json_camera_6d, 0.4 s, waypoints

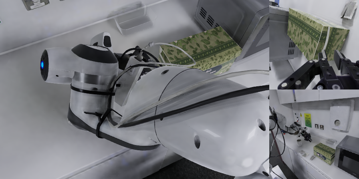R 49 -71 762, 73 -6 68, -38 79 48, 21. Camera 785, 0 -50 -86
{"arm": {"position": [0.049, -0.071, 0.762], "rotation": [0.566, 0.611, -0.553, -0.384, 0.790, 0.478], "gripper": 0.021}}

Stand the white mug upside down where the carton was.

{"arm": {"position": [-0.011, -0.039, 0.740], "rotation": [0.742, 0.308, -0.595, -0.242, 0.951, 0.191], "gripper": 0.037}}
